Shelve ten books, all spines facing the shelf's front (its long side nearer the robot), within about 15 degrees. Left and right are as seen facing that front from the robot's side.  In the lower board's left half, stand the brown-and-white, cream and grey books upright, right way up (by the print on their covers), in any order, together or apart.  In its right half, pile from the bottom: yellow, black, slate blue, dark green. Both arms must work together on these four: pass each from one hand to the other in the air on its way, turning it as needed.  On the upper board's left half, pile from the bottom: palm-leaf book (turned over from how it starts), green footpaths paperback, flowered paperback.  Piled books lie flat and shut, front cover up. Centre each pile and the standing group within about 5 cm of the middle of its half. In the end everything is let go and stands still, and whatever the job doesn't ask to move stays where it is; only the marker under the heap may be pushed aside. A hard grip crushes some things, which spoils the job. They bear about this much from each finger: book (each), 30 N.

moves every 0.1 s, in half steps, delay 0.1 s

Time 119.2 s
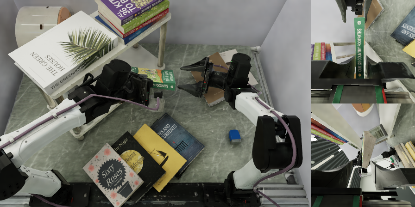C560 R530674378405509531494589455059 L497675371566549557493580441028

R560576495511520486507 L482426484511452490490
R558590498510524485507 L480404478516448486490
R553588498507524485506 L476406482517448485490
R554584503511528483506 L475404475519450488490
R551580508515528479505 L470408469519450493490
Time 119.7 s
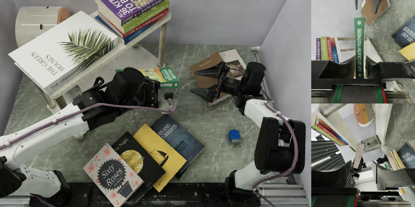C560 R541683379410511543494593465067 L501666364557545569503582444028

R554586508517530477500 L470404460519452496490
R557588510517532477505 L463398465520456498490
R559590508517532477505 L449404475519458500490
R559590508515532476500 L433408486518458504490
R543578506509526482500 L437434496514462504490
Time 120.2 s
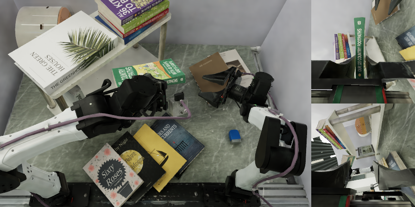C560 R551691381420512558500598480075 L500648356548537580512587452028

R543580506507526481505 L428436502513464506490
R546584505505528480505 L423438502512466507490
R555592506507532478500 L414430503514466508490
R562596506508534476505 L402426505515466507490
R562596506509534475505 L394428507513466506490
